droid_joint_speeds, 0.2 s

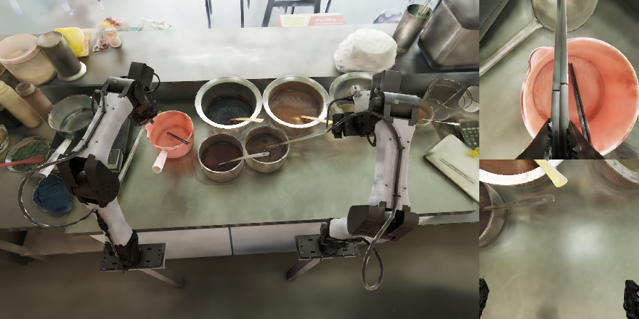R joints -14 78 98 -84 -6 -13, 275 -377 298, 44 0 -90, 0 -100 0, 94. L joints -14 107 110 -71 -12 -47, 424 263 223, 40 12 -91, 54 -83 13, 9. Camera -193 -22 959, 50 -3 -87, -6 -100 0

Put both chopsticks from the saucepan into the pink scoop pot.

[0.00, 0.00, 0.00, 0.00, 0.00, 0.00, 0.00, -0.65, 0.53, 0.74, -0.53, -0.11, -1.14, 1.00]
